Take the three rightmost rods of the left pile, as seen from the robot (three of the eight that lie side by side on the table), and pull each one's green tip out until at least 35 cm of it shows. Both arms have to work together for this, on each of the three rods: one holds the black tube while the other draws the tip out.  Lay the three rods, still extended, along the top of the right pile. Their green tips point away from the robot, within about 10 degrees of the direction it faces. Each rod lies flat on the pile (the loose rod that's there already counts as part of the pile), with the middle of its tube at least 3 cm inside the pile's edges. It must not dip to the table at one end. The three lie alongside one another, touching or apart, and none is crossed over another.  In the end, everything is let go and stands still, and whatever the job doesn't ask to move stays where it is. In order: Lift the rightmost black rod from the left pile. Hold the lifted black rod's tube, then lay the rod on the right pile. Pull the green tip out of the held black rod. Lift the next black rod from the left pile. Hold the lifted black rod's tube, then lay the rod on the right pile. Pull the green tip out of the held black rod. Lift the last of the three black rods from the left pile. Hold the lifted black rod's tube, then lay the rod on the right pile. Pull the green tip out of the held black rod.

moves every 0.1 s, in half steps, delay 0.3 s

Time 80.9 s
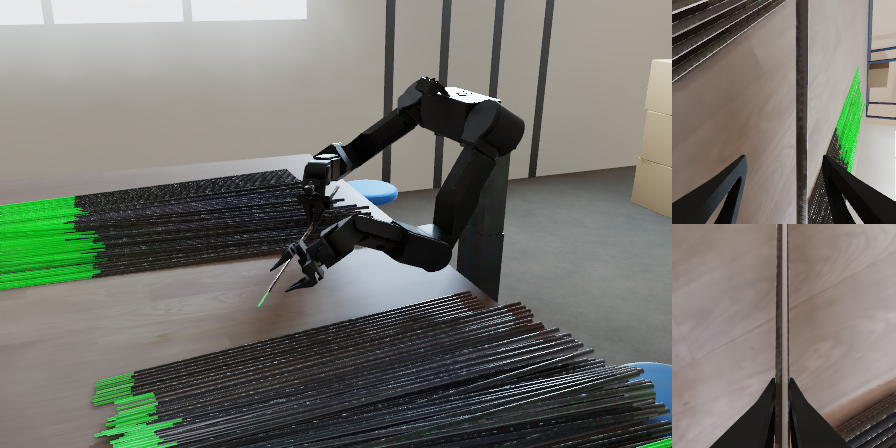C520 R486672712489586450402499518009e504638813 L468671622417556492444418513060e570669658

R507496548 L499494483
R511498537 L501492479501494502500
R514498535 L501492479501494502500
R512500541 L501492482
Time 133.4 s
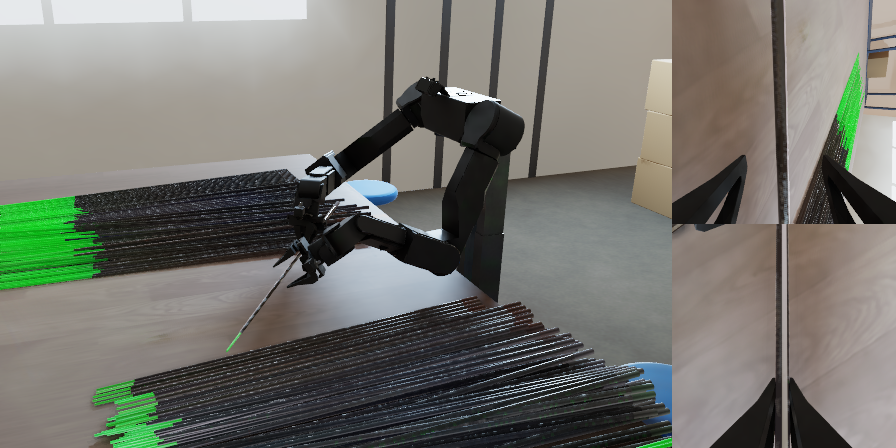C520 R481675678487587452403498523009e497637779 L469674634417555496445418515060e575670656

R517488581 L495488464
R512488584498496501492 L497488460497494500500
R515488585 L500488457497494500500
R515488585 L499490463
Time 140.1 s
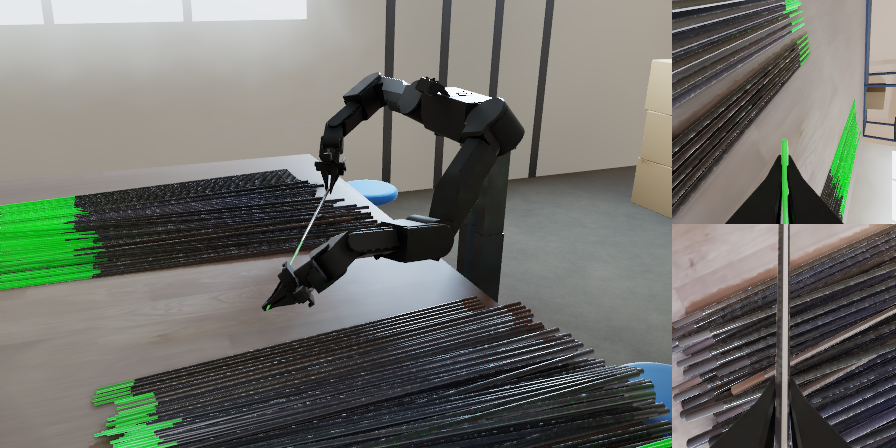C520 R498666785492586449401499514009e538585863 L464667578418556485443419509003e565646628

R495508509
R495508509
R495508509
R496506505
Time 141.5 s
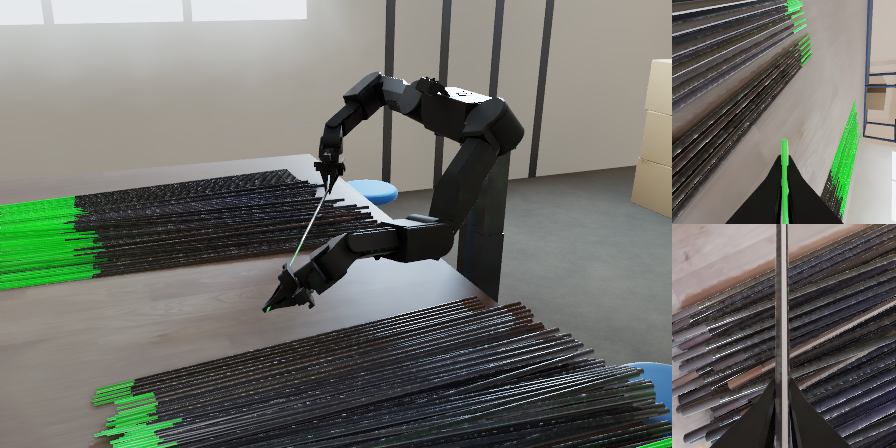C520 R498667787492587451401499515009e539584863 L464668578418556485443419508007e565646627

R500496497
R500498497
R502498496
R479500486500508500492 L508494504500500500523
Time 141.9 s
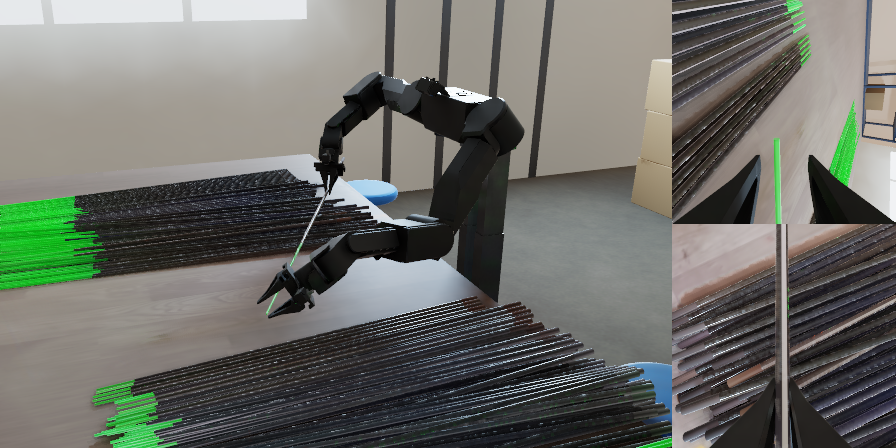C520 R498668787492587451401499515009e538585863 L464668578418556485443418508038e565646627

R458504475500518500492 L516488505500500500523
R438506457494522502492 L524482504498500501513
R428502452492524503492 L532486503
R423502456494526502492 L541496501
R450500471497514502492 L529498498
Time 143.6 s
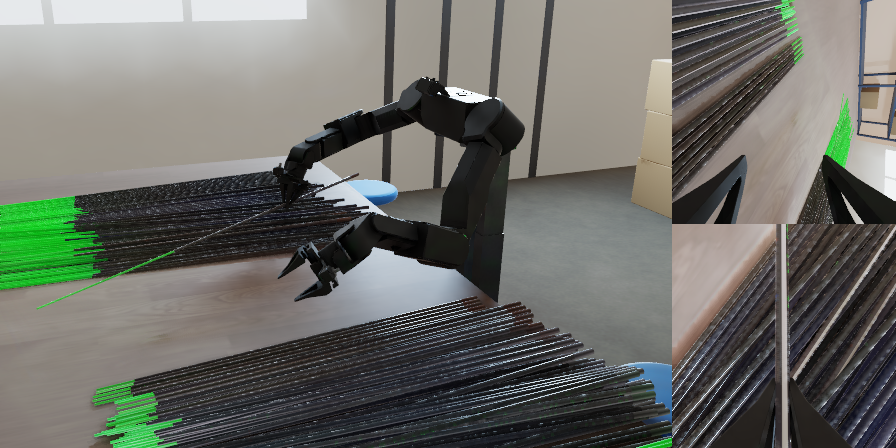C520 R462674769470587462421499561009e521616849 L477656580418555485444418508060e575652627

R453496468497514502492 L507510499
R439504474500522500492 L507508499
R424506458497526500492 L504506499
R454500460496514501492
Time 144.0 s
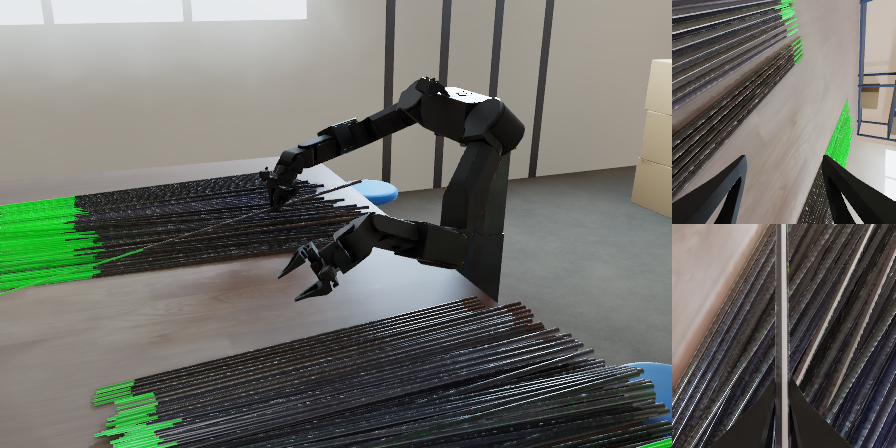C520 R453676764464587466430499572009e515622841 L477656580418555485444418508060e575652627

R457504470498516501492
R443508476501522502492
R426506456498526501492
R455500462497514500492e474522444
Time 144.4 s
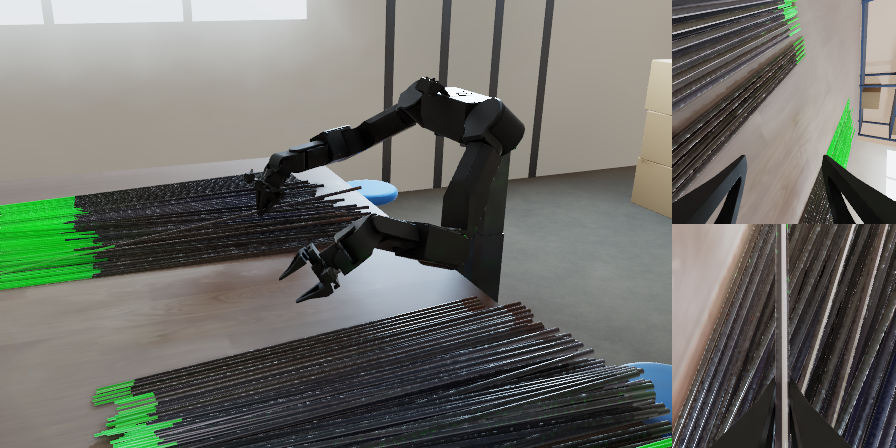C520 R442677759460587471442500581009e510627832 L477657580418555485443418508060e576652627

R457506470499514498492e478520446
R440510475498522501492
R434518467497526500492
R453502463497516500492
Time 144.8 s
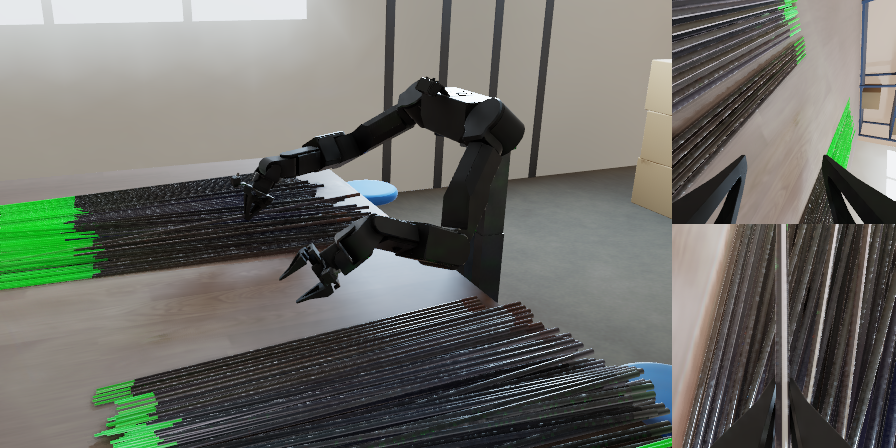C520 R432678754456587478453499588009e504630822 L478657580418555485443418508060e576652627

R467510480500508500492
R472522494501506502492
R479530493500506500492
R486524485
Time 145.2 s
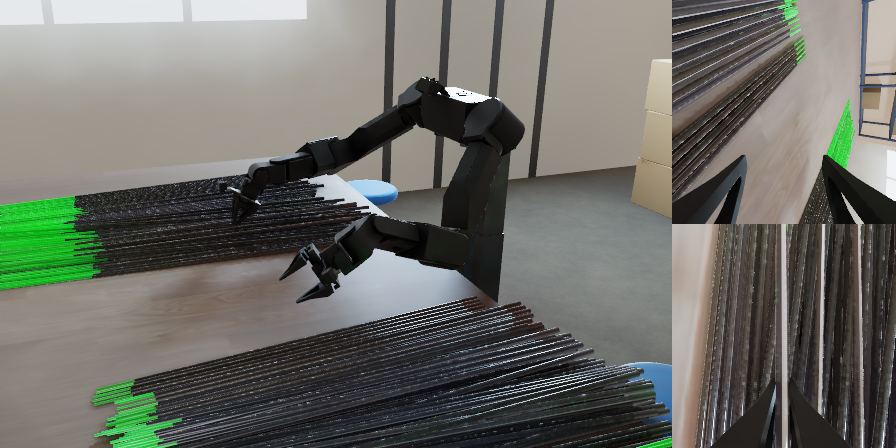C520 R423681749454587483464500593009e500633811 L478657580418555485443418508060e576652627

R488516484500502500492
R487512487
R487508487500502500492
R486504485
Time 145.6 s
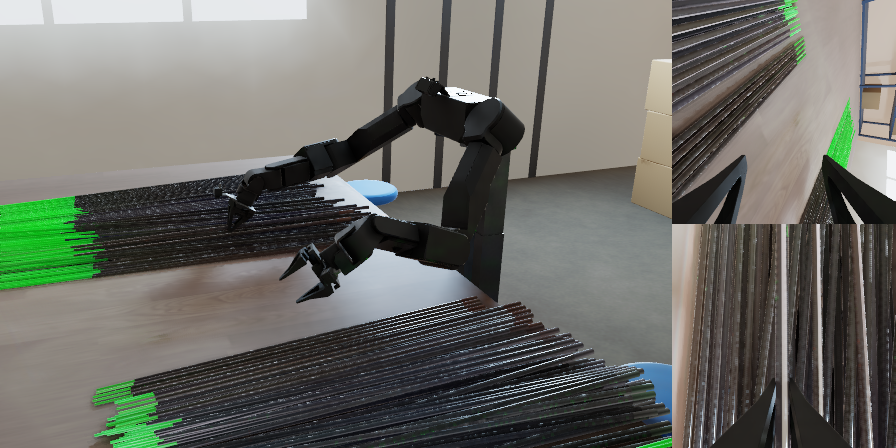C520 R419686749453587484468499595009e499634807 L478657580418555485443418508060e576652627

R486504485498502501492
R489506486
R495502486
R496496488
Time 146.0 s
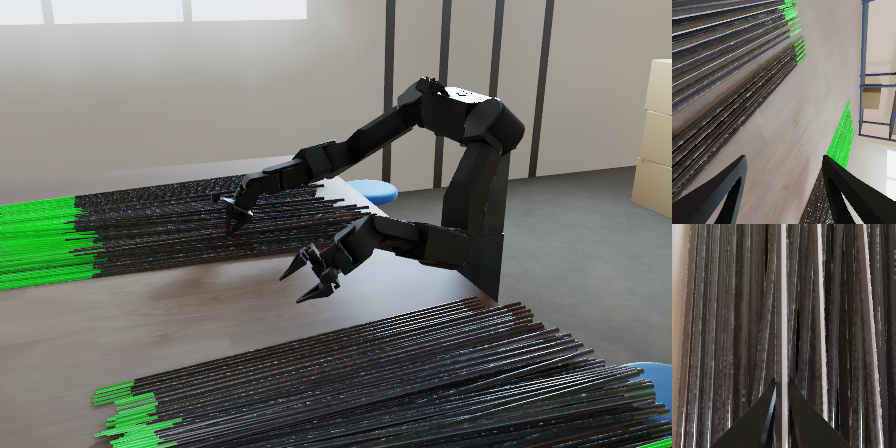C520 R417689748453587486469499595009e499634805 L478657580418555485443418508060e576652627

R496492488
R496492488
R496492488
R496492488
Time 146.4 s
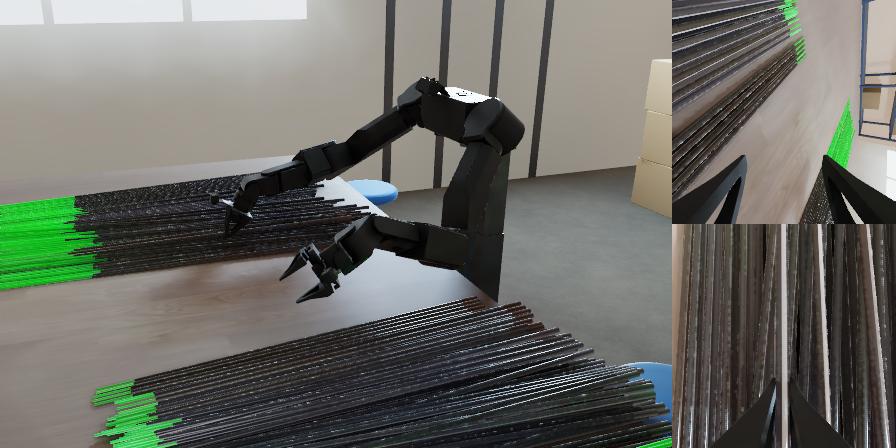C520 R417691748453587486470499595009e498634803 L478657580418555485443418508060e576652627

R497494490
R498498494
hold
hold
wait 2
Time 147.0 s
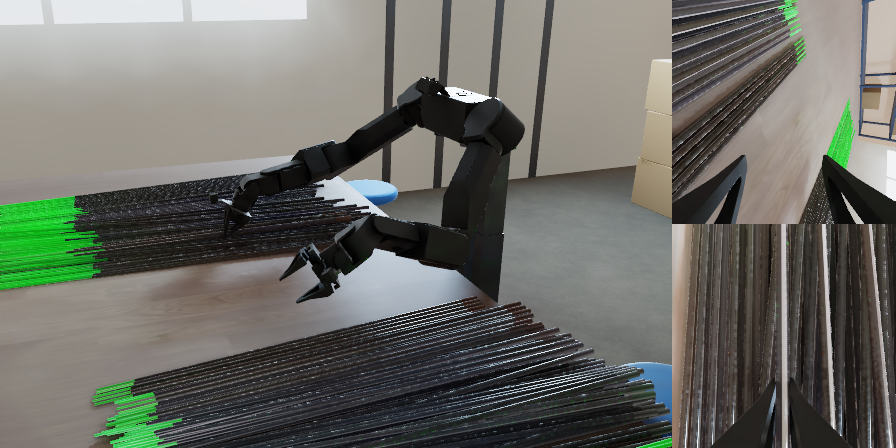C520 R416690747453587485470500595009e498634802 L478657580418555485443418508060e576652627

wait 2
R503504500
R507510502
R510514503
R515520503
R514520505
R518526507
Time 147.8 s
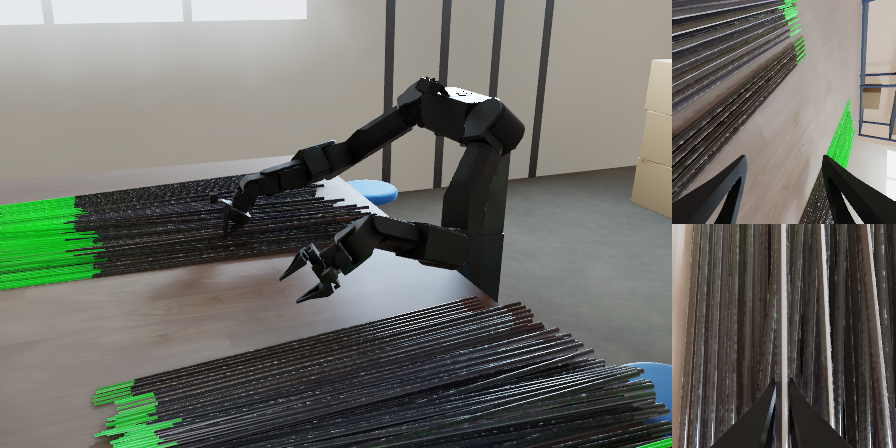C520 R416690747452587485470500595009e498634802 L478657580418555485443418508060e576652627

R521530507
R521528507
R521524507
R519522505
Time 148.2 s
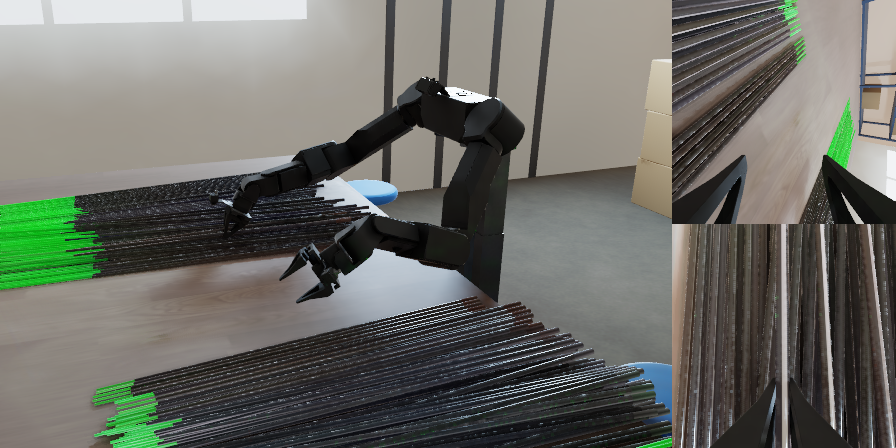C520 R416691747452586485470500595009e498635802 L478657580418555485443418508060e576652627

R518522507
R519524511
R519524511
R520524510
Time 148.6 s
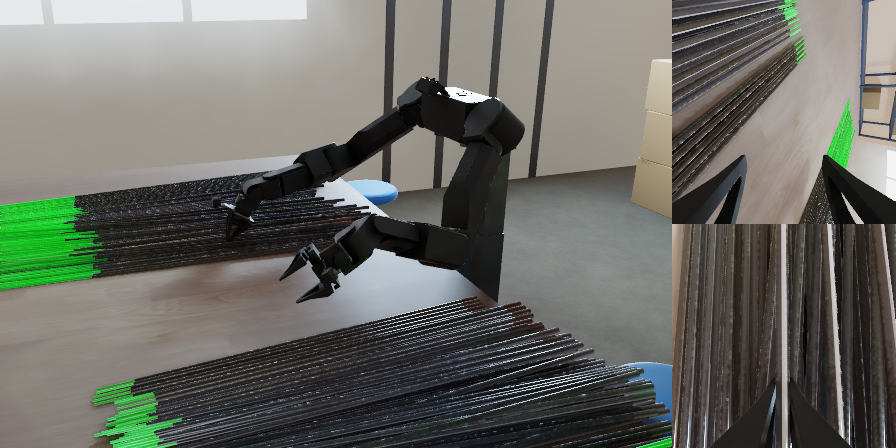C520 R418694747452586485470500595009e499636803 L478657580418555485443418508060e576652627

R524530512
R500500500500500500492
hold
R498500504
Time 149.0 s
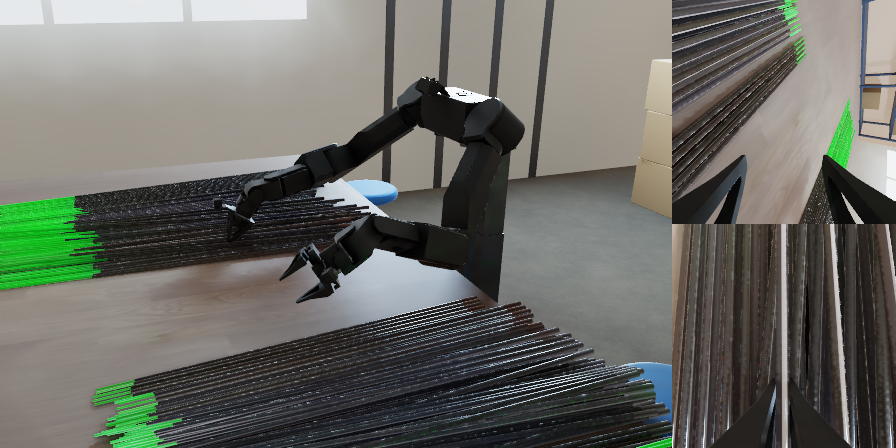C520 R418694747451586485470500595009e500637803 L478657580418555485443418508060e576652627

R501504504
R501504504
R501504504500500500516
R501504504500500500516
R502504506500502500514
R502506509
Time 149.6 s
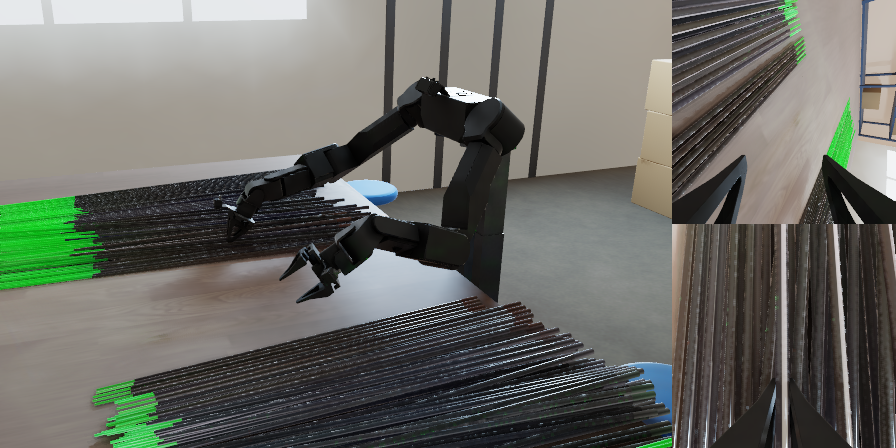C520 R419694746451586484469500595010e500637803 L478657580418555485443418508060e576652627

R503506508
R502502506
R501502504
R501476504
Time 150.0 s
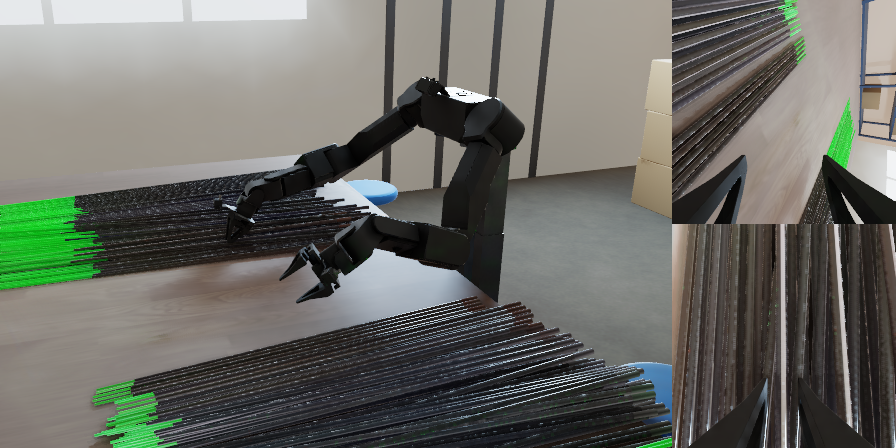C520 R419694746451586484469500595023e500637803 L478657580418555485443418508060e576652627

R504450505
R515408506
R524378514
R537364515497496510500
R549366510497494510500
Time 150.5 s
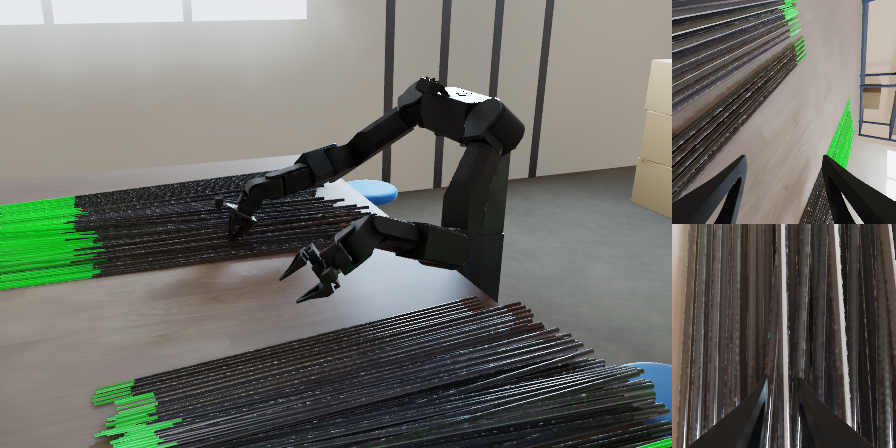C520 R421692747454588486471500596024e500636805 L478657580418555485443418508060e576652627

R534412499496494508500
R511452494496494508500e504496515
R498484497
R499492498
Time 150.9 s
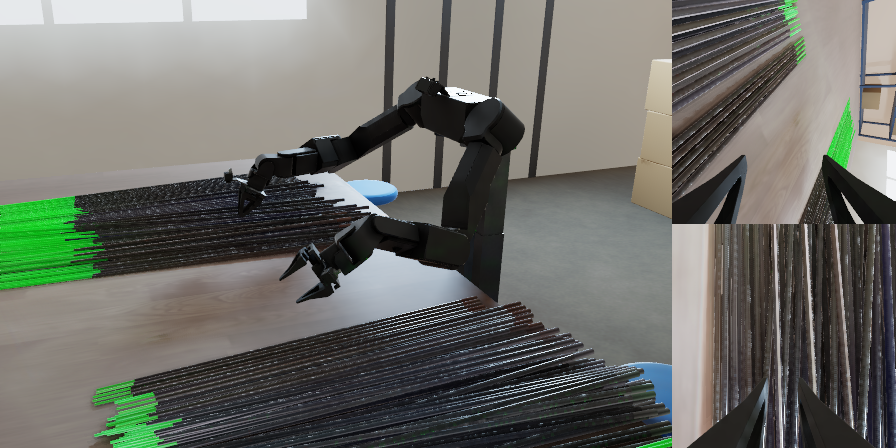C520 R429672751453587486471499596024e501632815 L478657580418555485443418508060e576652627

hold
hold
hold
hold
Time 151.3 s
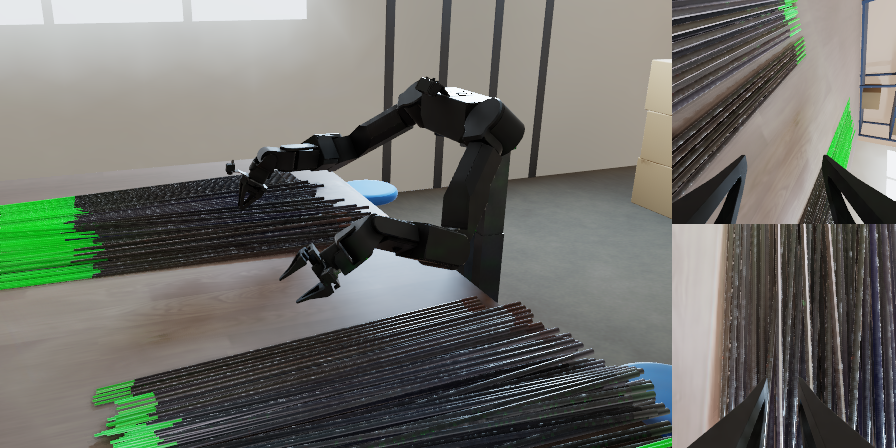C520 R429667751451586485470499595024e502631817 L478657580418555485443418508060e576652627

hold
hold
hold
hold
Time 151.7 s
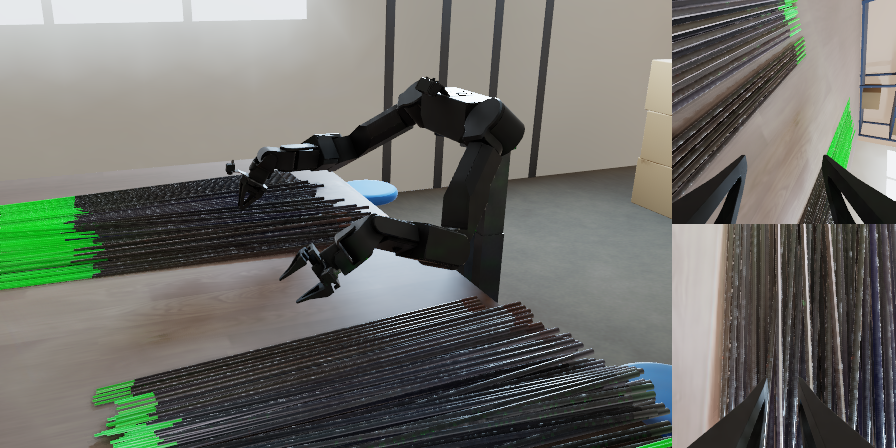C520 R429667751451586485470499595024e502631817 L478657580418555485443418508060e576652627

hold
hold
hold
hold
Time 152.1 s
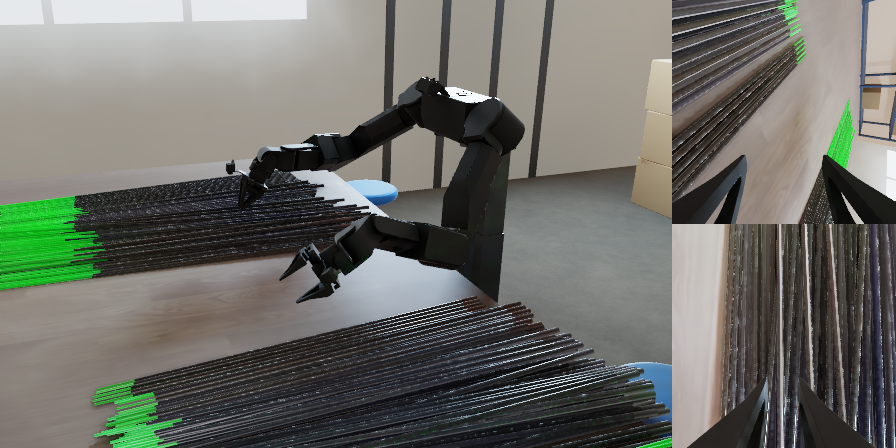C520 R429667751451586485470500595024e502631817 L478657580418555485443418508060e576652627

hold
hold
hold
hold
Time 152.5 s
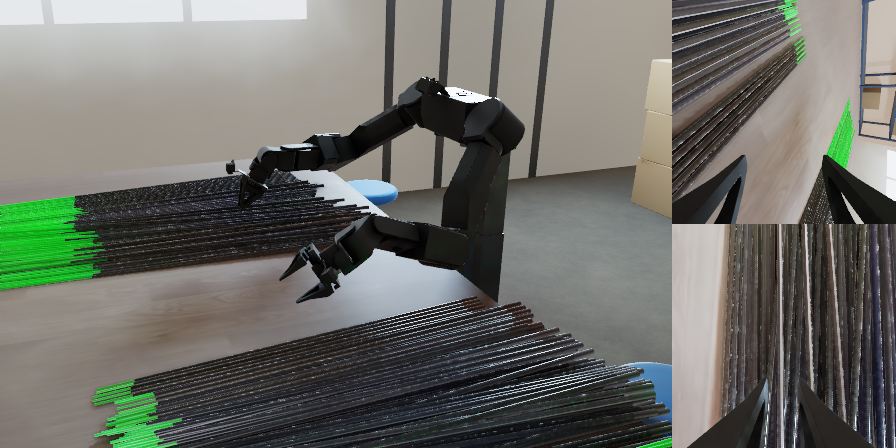C520 R429667751451586485470500595024e502631817 L478657580418555485443418508060e576652627

done
